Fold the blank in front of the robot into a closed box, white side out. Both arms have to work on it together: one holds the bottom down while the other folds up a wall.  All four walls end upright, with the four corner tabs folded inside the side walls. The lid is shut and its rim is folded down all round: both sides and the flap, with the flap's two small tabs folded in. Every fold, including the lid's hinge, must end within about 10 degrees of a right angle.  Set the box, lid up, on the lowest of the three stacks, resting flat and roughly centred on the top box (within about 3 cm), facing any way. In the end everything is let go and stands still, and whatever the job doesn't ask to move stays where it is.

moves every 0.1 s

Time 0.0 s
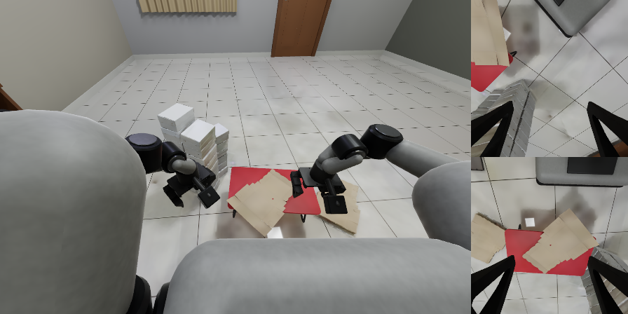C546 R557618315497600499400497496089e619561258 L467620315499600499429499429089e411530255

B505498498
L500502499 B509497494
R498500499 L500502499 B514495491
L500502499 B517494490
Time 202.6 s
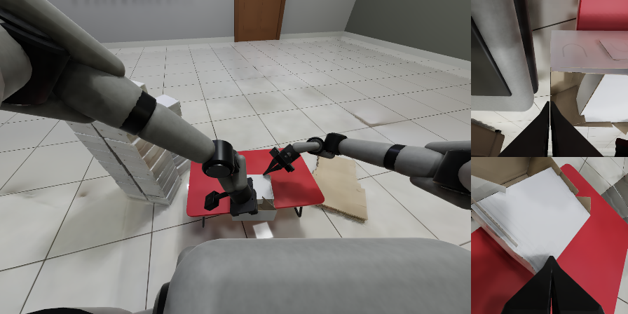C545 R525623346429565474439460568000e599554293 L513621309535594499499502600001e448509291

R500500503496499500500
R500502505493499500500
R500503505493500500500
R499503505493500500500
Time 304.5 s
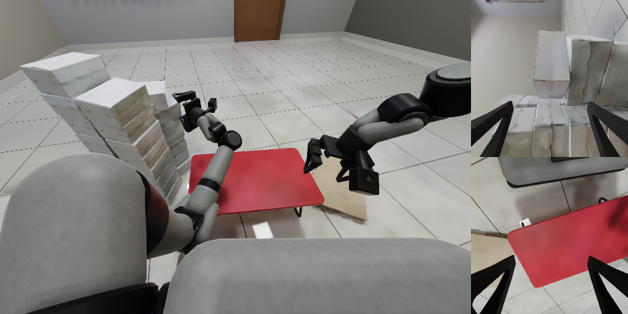C545 R553583315479598503403479514089e611505250 L442575391422500562500600500089e469593284

done
